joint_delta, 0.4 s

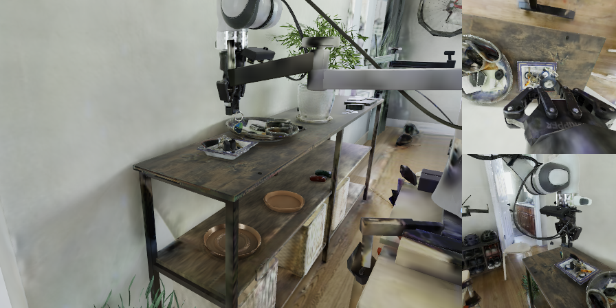R joints 6 17 -6 -116 2 134 -8, 596 3 149, 0 0 -100, -11 99 0, 37. Camera 68 758 322, 55 -77 -32, -82 -58 0

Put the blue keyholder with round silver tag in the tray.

R450571519553506516313464
